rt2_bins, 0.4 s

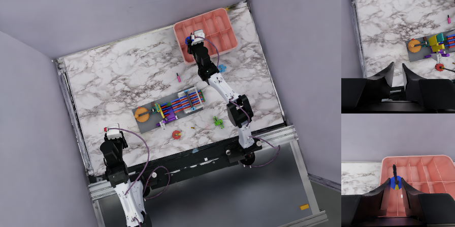R 639 -182 140, 96 3 -26, 3 -100 0, 30. L 268 297 225, 76 -11 -64, -14 -99 0, 22. Camera 228 49 1462, 5 -1 -100, -29 -96 0

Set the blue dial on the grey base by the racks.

0 129 128 128 128 128 128 171 128 128 128 128 128 128 192
